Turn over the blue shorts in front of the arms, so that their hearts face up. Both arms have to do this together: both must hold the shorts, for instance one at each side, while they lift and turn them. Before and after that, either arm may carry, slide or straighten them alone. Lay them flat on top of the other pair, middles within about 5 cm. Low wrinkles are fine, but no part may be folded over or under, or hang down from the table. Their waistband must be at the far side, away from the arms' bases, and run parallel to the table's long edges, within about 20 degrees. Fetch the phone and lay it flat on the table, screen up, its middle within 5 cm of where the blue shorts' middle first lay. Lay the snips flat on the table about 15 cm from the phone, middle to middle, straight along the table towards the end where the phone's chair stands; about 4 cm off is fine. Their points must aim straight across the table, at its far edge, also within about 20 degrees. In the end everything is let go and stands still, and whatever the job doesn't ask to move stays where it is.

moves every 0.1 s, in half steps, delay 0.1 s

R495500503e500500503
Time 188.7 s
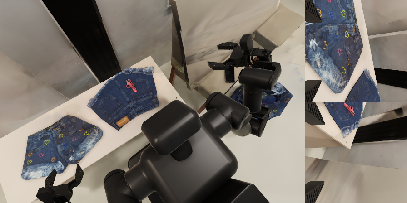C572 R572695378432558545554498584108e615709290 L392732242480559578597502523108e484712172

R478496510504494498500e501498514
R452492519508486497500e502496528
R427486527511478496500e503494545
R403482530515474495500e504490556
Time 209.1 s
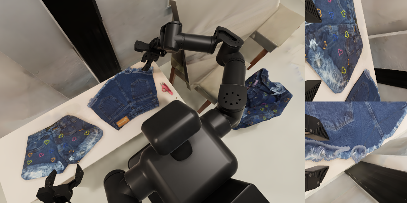C572 R483746390459591499496500600054e583667362 L392732242480559578597502523108e484712172

R501504498
R501504498
R501504498
hold
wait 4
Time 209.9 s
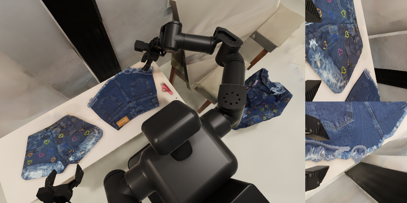C572 R483746390459591498496500600054e583667362 L392732242480559578597502523108e484713173

L500502506e497502503
L502508523503504497500e489508509
L505516546502508494500e477516517
L509522569502512491500e464522527
L514522591504516490500e456528536
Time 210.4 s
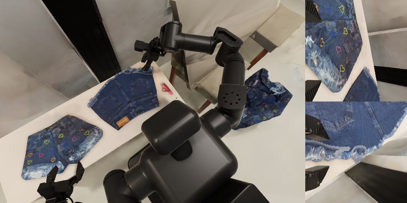C572 R483746390459591498496500600054e583667362 L393735248485559579598499520108e481715175

L519524609505520488500e447530546
L526522623502522489500e439530553
L531518632498526490500e432528560
L537512638497528492500e425522565
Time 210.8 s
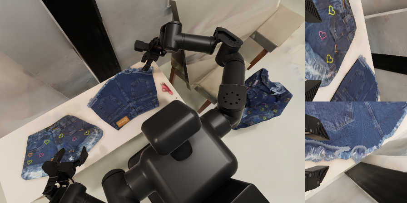C572 R483746390459591498496500600054e583667362 L397741273503560580599490504108e468721186

L541508636494530495500e424516569
L545506629489530498500e422508572
L543502619485528503500e422500572
L539500608482526508500e424492572
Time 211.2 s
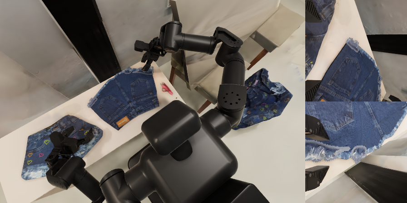C572 R483746390459591498496500600054e583667362 L404743295517565574598488488108e454723198

L532500594481524513500e427486569
L525500578478520516500e428478565
L514500563477516517500e433472559
L506498551477514520500e439470555
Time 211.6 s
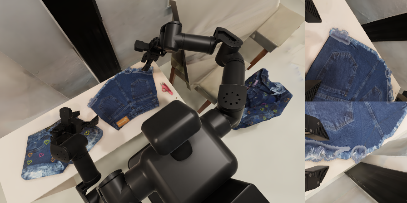C572 R483746390459591498496500600054e583667362 L409744313520578560597494475108e440720211

L494498537479510521500e445468548
L489498528480506523500e452466538
L481496518483504522500e458468530
L481496513486504519500e466472524
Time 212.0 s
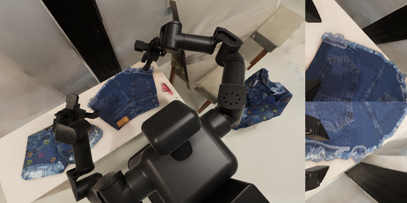C572 R483746390459591498496500600054e583667362 L407744320509589545595506469108e428713221

L478496507488500516500e473476519
L483496504492500512500e481482513
L490498502496500507500e489488506
L496500499e496494502
